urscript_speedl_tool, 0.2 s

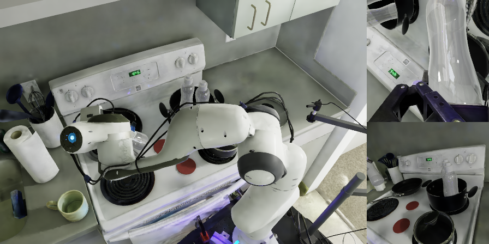R -255 857 685, 10 73 67, -60 59 -55, 66. Camera 1147, 0 76 65, 100 0 0

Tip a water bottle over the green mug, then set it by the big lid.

speedl(in_tool([0.056, 0.115, 0.008, 0.07, 0.19, -0.68]), a=5)
rq_move(179)
